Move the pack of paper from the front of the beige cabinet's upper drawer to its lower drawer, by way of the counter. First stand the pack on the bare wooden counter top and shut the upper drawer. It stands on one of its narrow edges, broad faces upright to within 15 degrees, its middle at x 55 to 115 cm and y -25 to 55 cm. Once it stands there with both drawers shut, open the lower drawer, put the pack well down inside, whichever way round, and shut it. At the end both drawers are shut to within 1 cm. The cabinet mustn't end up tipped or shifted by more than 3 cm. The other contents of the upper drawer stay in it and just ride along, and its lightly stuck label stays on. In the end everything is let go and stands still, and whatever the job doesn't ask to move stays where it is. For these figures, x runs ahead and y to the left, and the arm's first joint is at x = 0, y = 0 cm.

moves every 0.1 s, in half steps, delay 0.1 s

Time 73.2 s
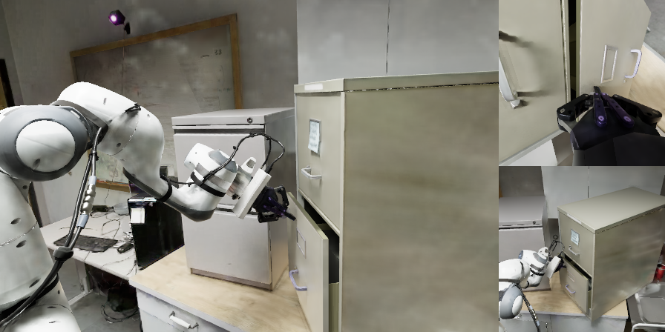C513 R531591463579561509440579492000e416512369

R591488522
R588488521
R588488521
R588488521
R587488519
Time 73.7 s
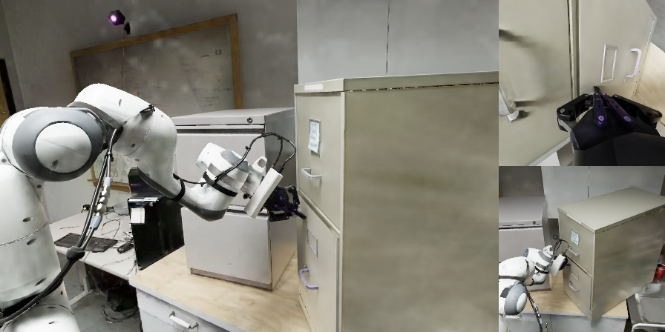C513 R539591464579560509440580494000e420513372

R575488519
R573488518
R551488517
R531486514
R501484509
R471482505
R455482503
R428466484501500497535
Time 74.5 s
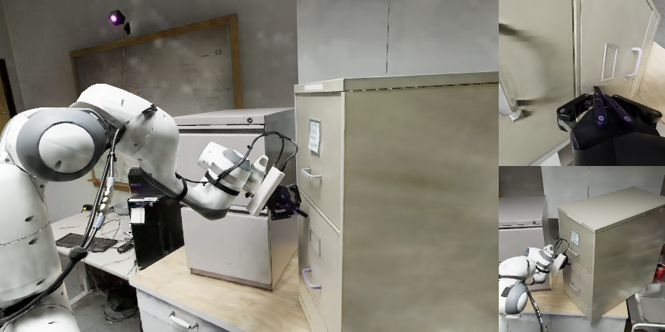C513 R539589465580560510441580493000e420513371

R411450461499502498535
R407434443499506498540
R406426432498506501540
R419436436497504502540
R435450443497504502540
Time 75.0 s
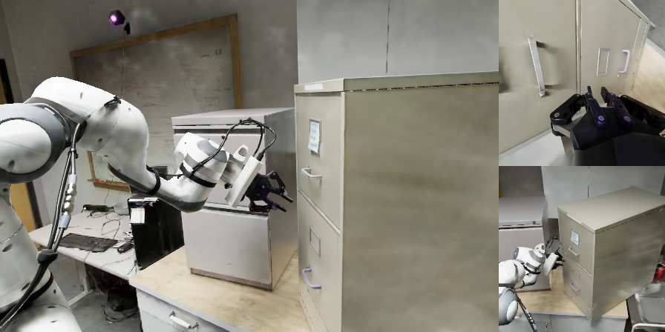C513 R525579462581558511442582494034e409512363

R460476458497504502540
R477494472495502503540
R490506483496502505532
R497510490496502505523
R500508493496502505515
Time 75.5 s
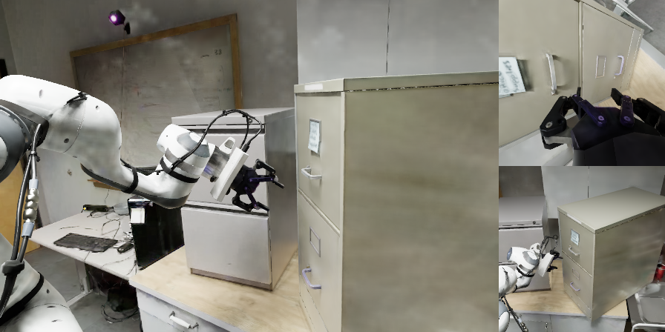C513 R518573456581557511443582494077e401512355

R501508495496502505506
R501504495
hold
hold
hold
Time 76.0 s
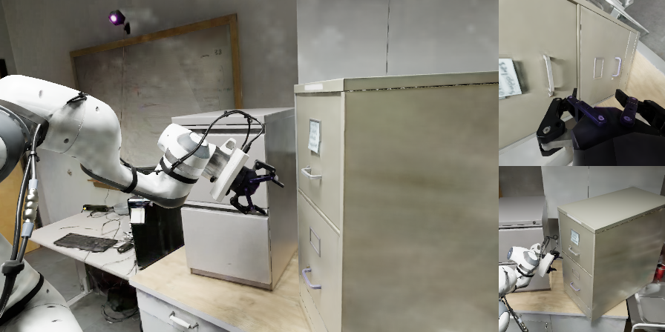C513 R518574455580559510441581493088e400512355

R504498502
R504498502
R504498502
R504498502
R504498502
R504498502
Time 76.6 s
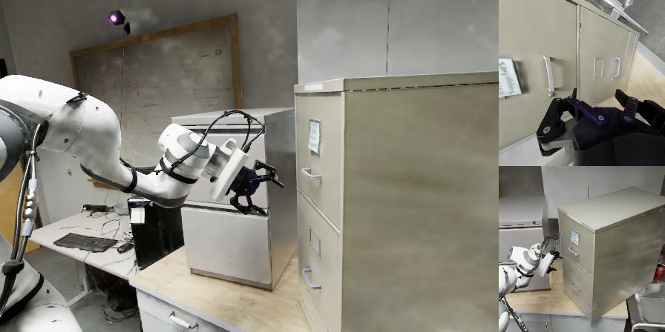C513 R518574455580559510441581493088e400512355

hold
hold
hold
hold
hold
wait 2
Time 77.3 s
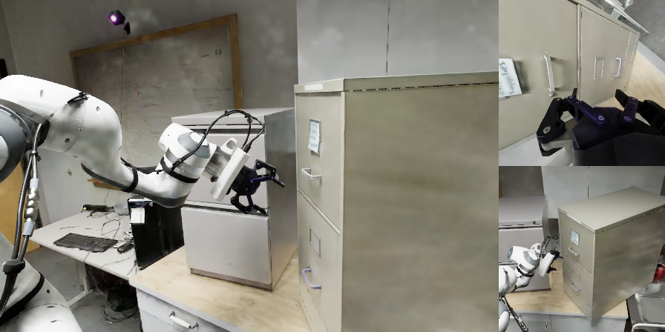C513 R519574455580559509441581493088e401512355

hold
hold
hold
hold
hold
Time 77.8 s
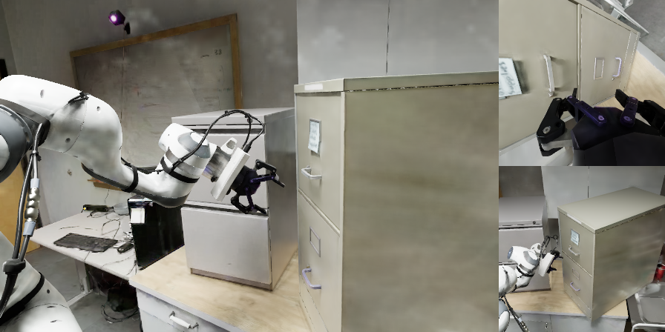C513 R519574455580559509441581493088e401512356

hold
hold
hold
hold
hold
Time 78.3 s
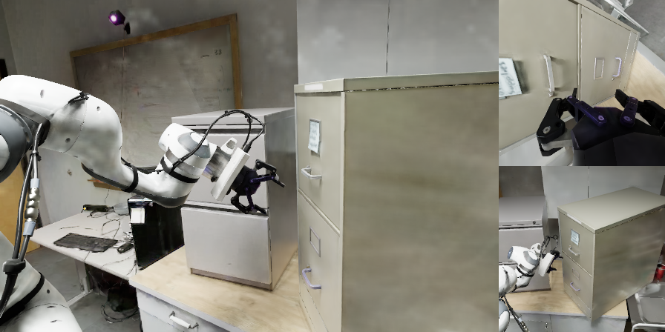C513 R519574455580559509441581493088e401512356

done
